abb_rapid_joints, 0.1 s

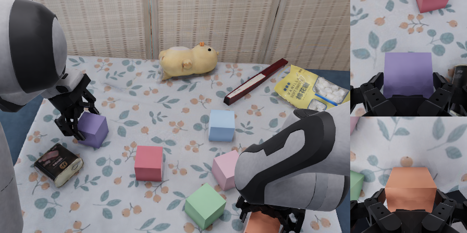R joints 23 -6 -10 -170 15 151 -24, 256 -174 49, -24 10 -97, -38 -93 0, 85. L joints 2 28 12 -118 -36 127 100, 529 304 48, -11 -42 -90, -97 25 0, 85. Camera -56 23 804, 65 3 -76, 6 -100 1
T_ROB_R: MoveAbsJ [22.8,-6.2,-9.6,-169.6,15.1,150.6,-23.9], vmax, fine, tool0;
T_ROB_R: g_MoveTo 84.9;
T_ROB_L: MoveAbsJ [1.9,28.4,12.4,-118.0,-36.2,126.5,99.5], vmax, fine, tool0;
T_ROB_L: g_MoveTo 85.0;

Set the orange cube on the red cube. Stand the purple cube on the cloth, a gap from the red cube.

T_ROB_R: g_MoveTo 81.0;
T_ROB_L: MoveAbsJ [2.0,28.3,12.4,-118.1,-36.2,126.6,99.5], vmax, fine, tool0;
T_ROB_L: g_MoveTo 81.0;
